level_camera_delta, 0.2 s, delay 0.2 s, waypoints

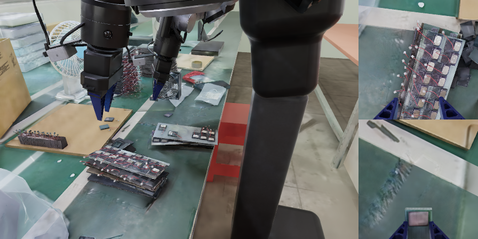R -93 368 834, -34 94 -8, -20 1 98, 22. L -172 254 490, -24 97 3, 12 -1 99, 40. Camera 461, 0 49 87, 100 0 0

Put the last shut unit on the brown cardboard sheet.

R447503507502501496489 L500500500500500500501
